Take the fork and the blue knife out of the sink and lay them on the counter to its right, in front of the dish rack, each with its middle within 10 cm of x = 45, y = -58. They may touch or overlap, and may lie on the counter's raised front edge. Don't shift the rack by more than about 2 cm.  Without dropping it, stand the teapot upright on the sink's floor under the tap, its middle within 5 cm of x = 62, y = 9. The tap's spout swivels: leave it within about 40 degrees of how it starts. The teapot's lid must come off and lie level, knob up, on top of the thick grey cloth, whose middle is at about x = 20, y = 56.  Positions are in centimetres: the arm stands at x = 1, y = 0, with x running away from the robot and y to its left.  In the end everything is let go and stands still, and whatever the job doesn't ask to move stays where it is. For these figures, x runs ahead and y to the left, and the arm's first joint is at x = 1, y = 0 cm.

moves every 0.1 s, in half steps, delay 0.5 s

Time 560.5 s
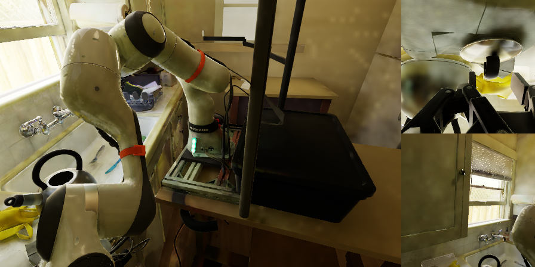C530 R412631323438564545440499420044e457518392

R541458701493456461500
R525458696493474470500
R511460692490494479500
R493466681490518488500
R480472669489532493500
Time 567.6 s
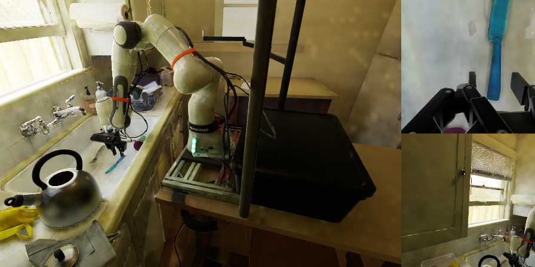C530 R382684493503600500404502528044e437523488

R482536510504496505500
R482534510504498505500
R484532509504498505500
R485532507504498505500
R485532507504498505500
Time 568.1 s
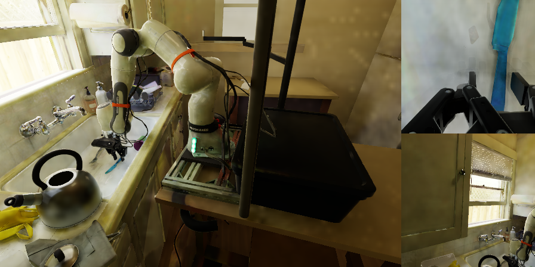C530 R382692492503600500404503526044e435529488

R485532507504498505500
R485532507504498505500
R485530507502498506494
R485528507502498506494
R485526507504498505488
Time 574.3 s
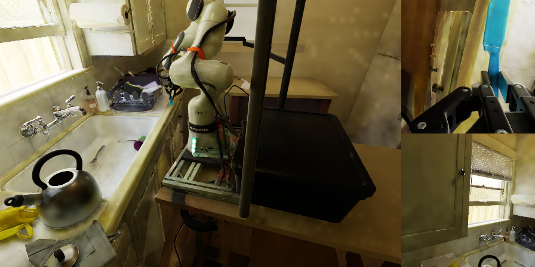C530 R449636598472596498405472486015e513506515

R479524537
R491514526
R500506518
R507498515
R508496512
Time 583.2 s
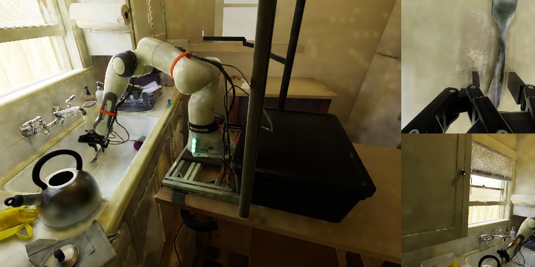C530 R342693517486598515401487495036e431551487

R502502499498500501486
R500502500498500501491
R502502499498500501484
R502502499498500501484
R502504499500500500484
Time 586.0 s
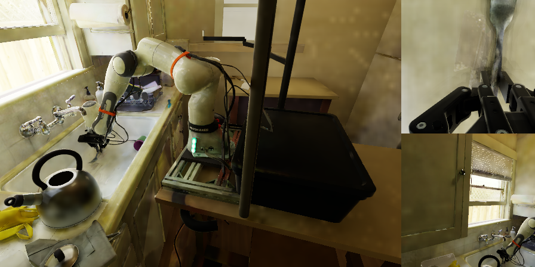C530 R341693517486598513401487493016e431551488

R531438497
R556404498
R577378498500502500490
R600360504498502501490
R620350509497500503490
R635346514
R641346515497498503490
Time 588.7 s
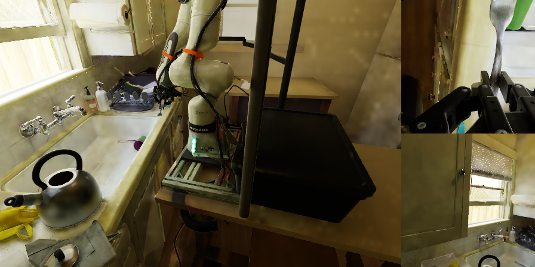C530 R442633552475596512403475493016e504485495

R498510698501498507490
R499512700501498507490e512606582
R502514700500498506490
R499516700
R492522685
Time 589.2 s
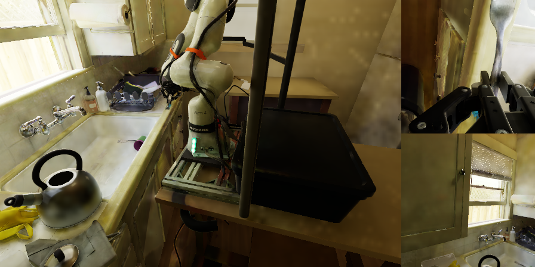C530 R448635579474596512404475492016e513495505

R490528671
R485538641
R482542615
R480546591
R479548578
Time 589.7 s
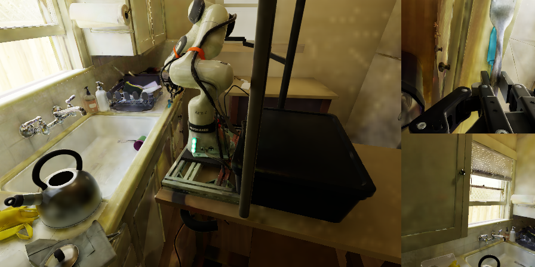C530 R450636608473596512404474491016e514509517

R486536561
R497522549
R507510539
R514504532
R516502528
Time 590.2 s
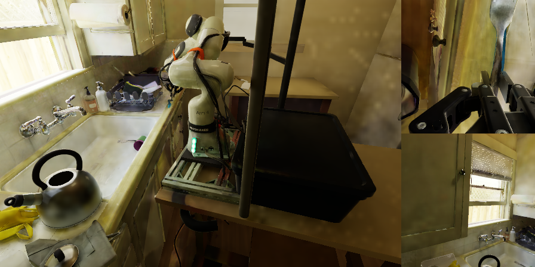C530 R447641626472595511404473491016e510524525

R513500528
R509496523
R504496517
R499494508
R497496503
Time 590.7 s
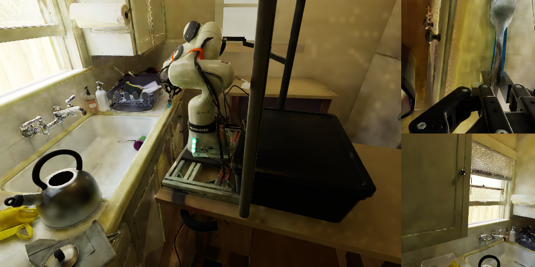C530 R444645629472595511404473490016e508530527

R496496498
R497498497
R500498497
R502498496
R502498496
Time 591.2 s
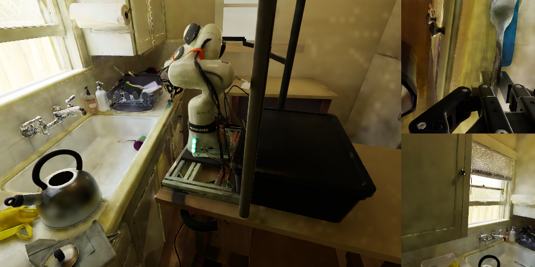C530 R446645633472595512404473491016e508533528

R502498496
R502498496
R502498496
R502498496
R502498496
R502498496
R502498496
R502498496
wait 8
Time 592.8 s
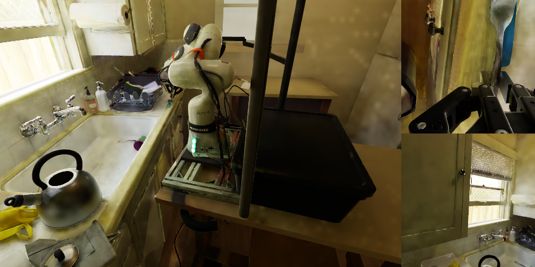C530 R446645633471595511404472491016e507533528

hold
hold
R501502502500500500516
R500502503500500500516
R500502503500500500516
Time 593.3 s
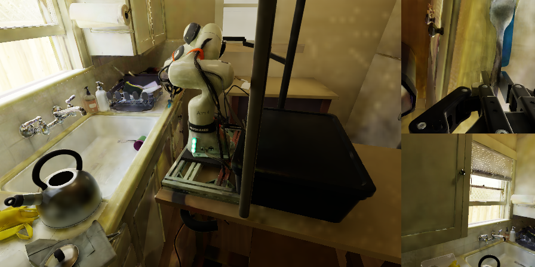C530 R446645632471595511404472490016e508532528

R500502503500500500508
hold
hold
hold
hold
hold
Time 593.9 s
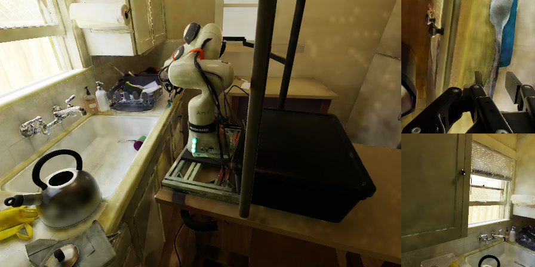C530 R446645632471595511404472490032e508532528

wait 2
R515474490
R532444479
R535430439506490498500
R534424395510480497500
R518446348516468494500
R507470313519460492500
R497486293522454489500
R491492285524452488500e496370415
R487486286525452486500e473374413
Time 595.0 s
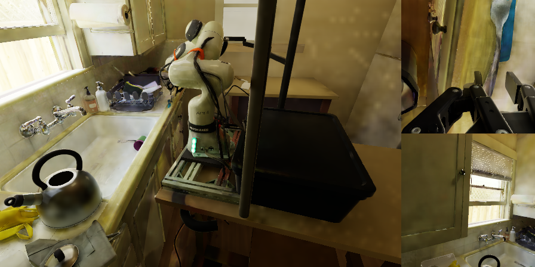C530 R448639631471595512405472489032e511527526

R485478293525452484500
R482468303526450481500
R476460311526450481500
R466452317519450489500
R457448322513450494500
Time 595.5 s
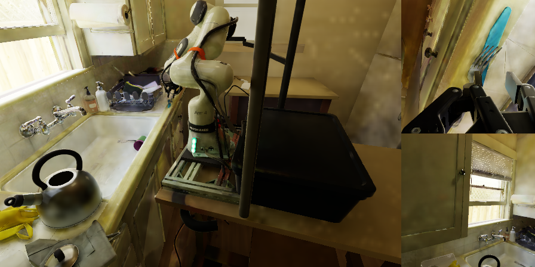C530 R446636603469594515410476465032e516508516

R450444330507448502500
R445444337505446506500
R439442345503446510500e544466444
R433444350503448510500
R424442355502448512500
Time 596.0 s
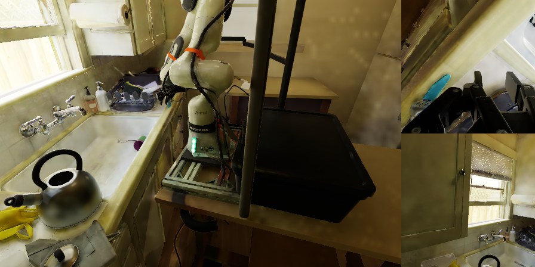C530 R438634568470594516423486438032e509493504

R418440357502448512500
R415438360502448514500
R412436359501450517500
R415432360501450520500
R418430357500448521500
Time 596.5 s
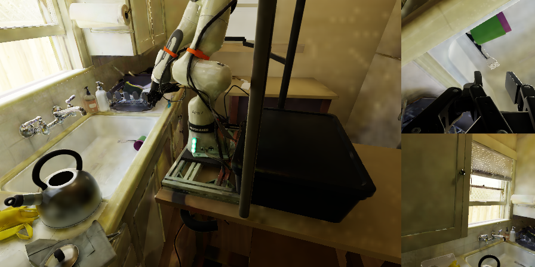C530 R425625537462592505446482417032e514486494

R427428355501448523500
R431424354502448524500
R439422350505448525500
R443422349508448522500e528524524
R452422347510448518507
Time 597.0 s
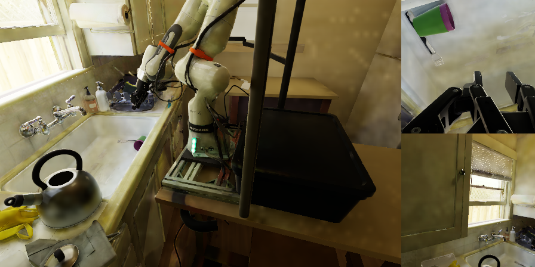C530 R410616509457590491474479406032e518485491

R455424344511448517507
R461422342510452515509
R465424341512452514500
R474424339512454514507
R476424339512454514500
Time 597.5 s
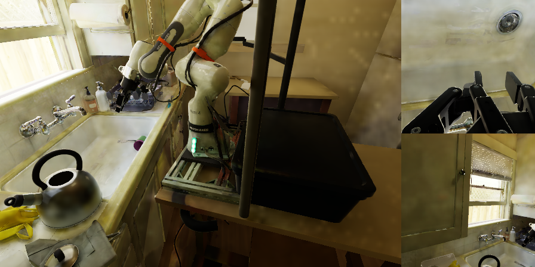C530 R400606479455586477507478403032e522487494

R481424338510456515506
R484424338510456515500
R484424338509456514506e439506520
R481422341509456514500e425504516
R476418339509456514506
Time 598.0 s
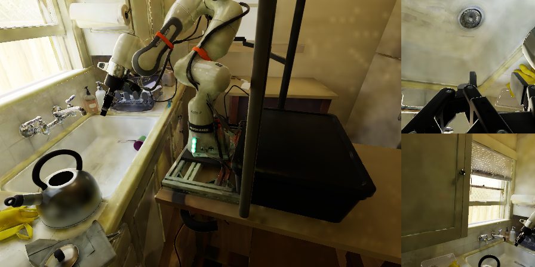C530 R396596448460586468539484409044e519488496

R474416339510456515500
R471426339509458514506
R467438340509460514500
R459474367508470512500
R448506395506480510500e398462411
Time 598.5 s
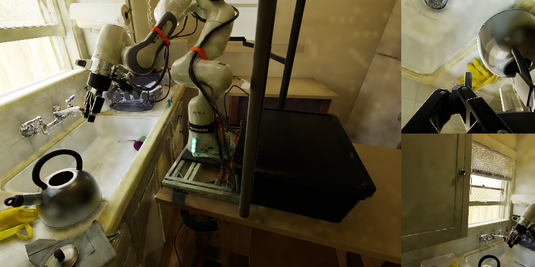C530 R398587416467586461565491425053e508488498

R445512439503490510500
R449500467502496512500
R454484486500498513500
R461476491498500513500
R465474490496498511500
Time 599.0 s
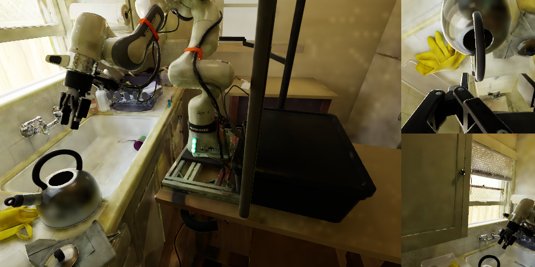C530 R399580387475587456582495444059e491486495

R468474490496498511500
R474478494496498508500
R484486493498500507500
R492494494
R499500496
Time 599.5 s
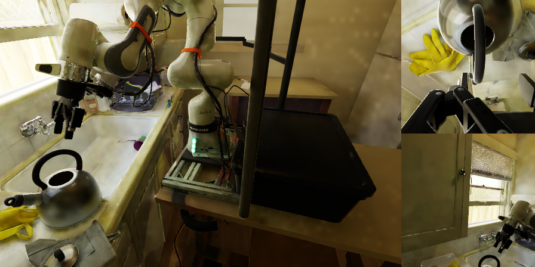C530 R396584382476588458584497446059e484483487

hold
hold
hold
hold
hold
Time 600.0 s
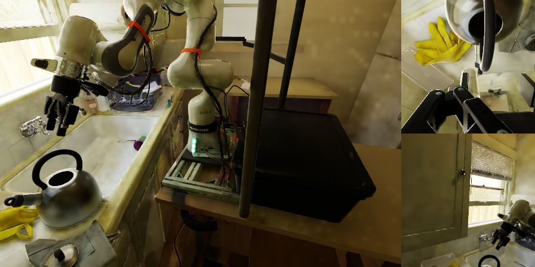C530 R392581381472586457584500446059e484483486

R497520490499498498500
R490544479
R487558472
R481562471502496499500
R478558474
R478552477
R479548481
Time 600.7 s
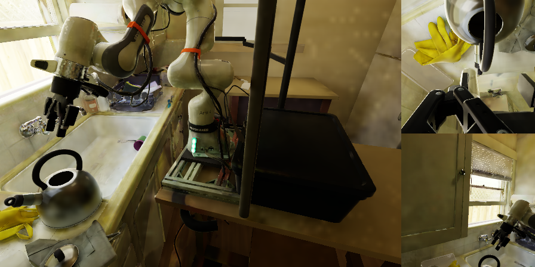C530 R392582381472585456584500446059e482482484

R483546483
R487540488504500502495
R491534492504500502495
R496524498506500500489
R500518503504500499492
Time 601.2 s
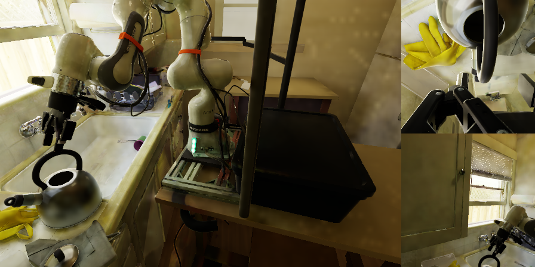C530 R390591375474585455585498447059e473481476

R504514505504500499486
R505514506503498497492
R508514506503498497487
R508514506503498497492
R508512504503498497486
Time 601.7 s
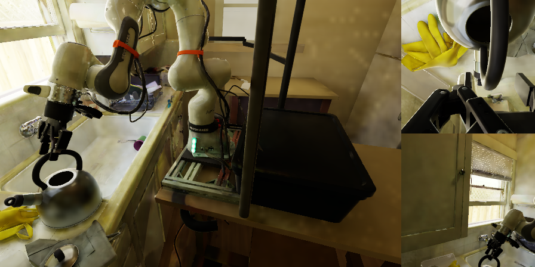C530 R387596372473585455585499447050e469481469

R510510502502500499492
R508508504502500499485
R508506504502500499490
R505504503502500499480
R505504503502500499482
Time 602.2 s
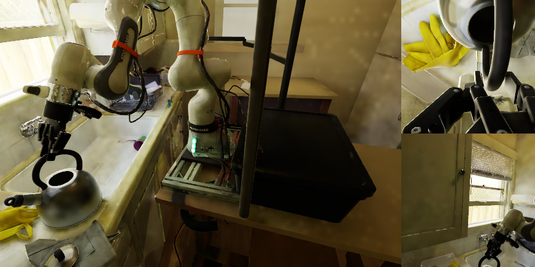C530 R387596373472585456585500447029e469481468

R505504503502500499482
R505504503502500499482
R505504503
R505504503
R505504503
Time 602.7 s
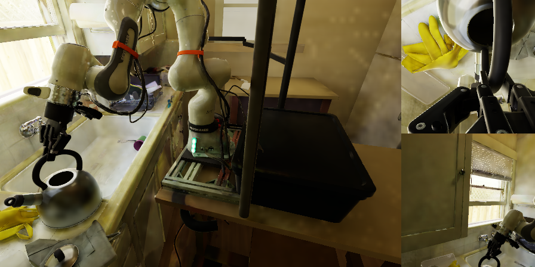C530 R387597373473586456585500448018e468481468

R505504503
R505504503
R505504503
R504504502
R504504502
R504504502
R503476503500506500490
R503448503500510500490
R496428508500532500490
R482408510495552504490
R467408520494568508490
R461420531493574511490
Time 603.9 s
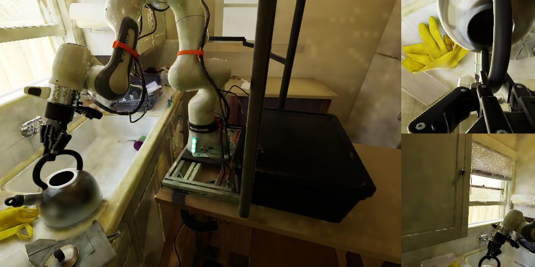C530 R388597373473586456585500448018e470480468

R456438547495576512490
R453444558492576512490
R451442565489574515490
R448434565489574518490
R446428564487574519490
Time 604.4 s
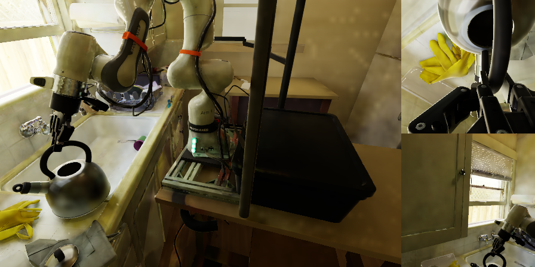C530 R392591378468589467571499429018e482476465

R446424564487572522490
R448424565487572522490
R448424568490572522490e533502545
R447426571491572521490e526504543
R445426568491572523490
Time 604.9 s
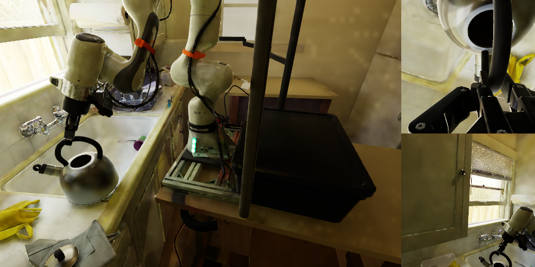C530 R392595395459591491530504405018e491472457

R438428560489570525490
R433430554491570526490
R427438554492570525490
R423446555492572525490e481502490
R419462556492572522490e467502473
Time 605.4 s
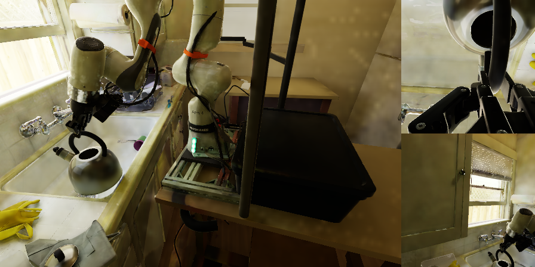C530 R391598412458590514483508402018e494472457

R416474558494574521490
R412488557494574521490
R407498555497574521490
R401510553500572521490
R395520552500572521490
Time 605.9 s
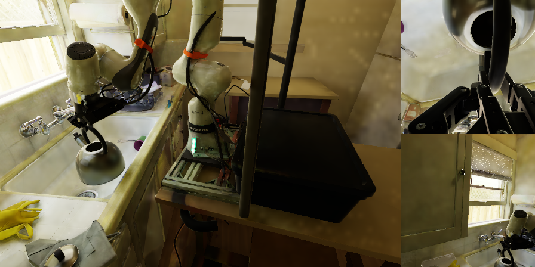C530 R391600428466588534442509419018e492472455

R386526552502572521490
R378532554502572521490
R366530553502570521490
R361528552502568521490e393590402
R354518550502550521490e403588425
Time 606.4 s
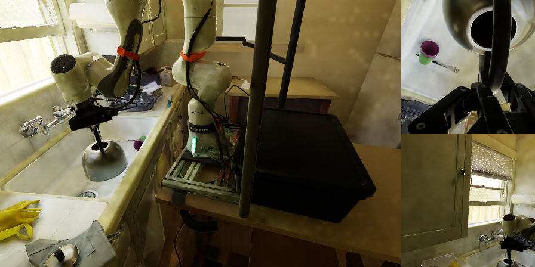C530 R389610443485587547411509455018e480475443

R348510550504532520490
R343496549503512519490
R338486550501500517490
R340480543499494517490
R344476538496492517490
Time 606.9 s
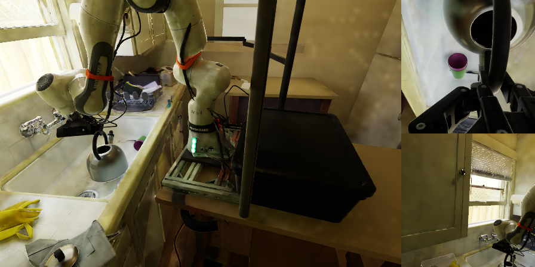C530 R382626458509586551400509502018e462486425

R361478518496492517490
R376480502497492518490e472534500
R392474487497490518490e486522493
R400470475496490519490
R409472473497490518490
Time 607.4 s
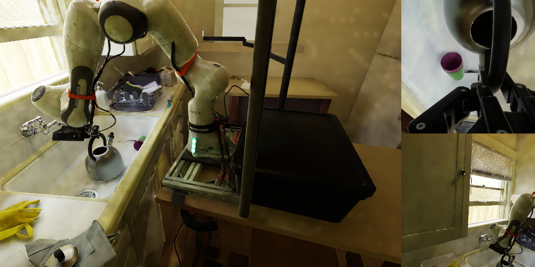C530 R370637471515584552401508515018e447501419

R411478473497490518490
R411482473497490518490
R413486471497490518490
R413492471497490518490
R414496473497490518490
